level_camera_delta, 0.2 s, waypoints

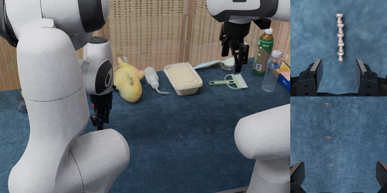R 262 604 970, 1 100 5, 23 4 -97, 85. L -145 852 968, -1 100 1, 30 0 95, 40. Camera 930, 0 60 80, 100 0 0

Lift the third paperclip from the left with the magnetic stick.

L493507505501499505501
